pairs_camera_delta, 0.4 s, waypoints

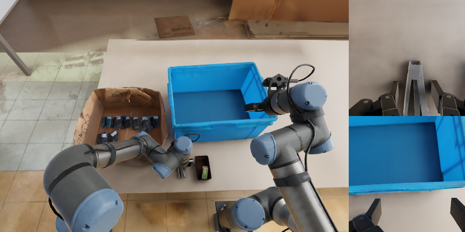R 347 -27 822, -3 9 100, 100 -2 4, 87. L 33 287 1086, -2 54 84, 99 -10 9, 45. Camera 1081, 2 -54 -84

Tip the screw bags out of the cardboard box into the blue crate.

R: grip=+1 | L: position x=+1 y=-31 z=-49 rotation rx=-0.1 ry=+0.0 rz=+0.0 grip=+1
